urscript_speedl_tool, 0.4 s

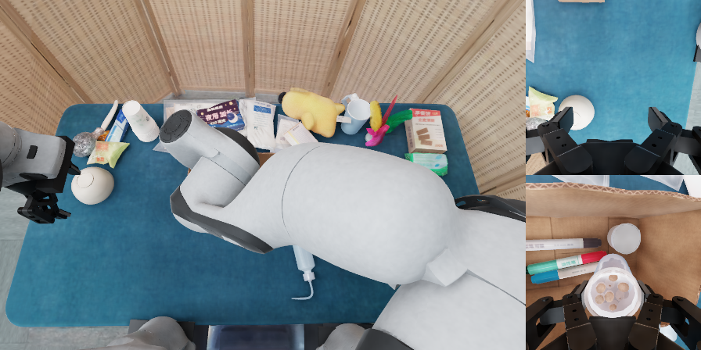R -46 730 248, 30 95 -2, 95 -30 2, 51. L -391 563 181, -1 100 -1, 2 -1 -100, 85. Camera 855, 1 93 37, 100 -2 0

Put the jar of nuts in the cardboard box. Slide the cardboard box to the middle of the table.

speedl(in_tool([-0.004, 0.049, 0.020, 0.00, 0.00, 0.02]), a=5) # right
rq_move(221) # right
speedl(in_tool([0.000, 0.000, 0.000, 0.00, 0.00, 0.00]), a=5) # left
rq_move(0) # left
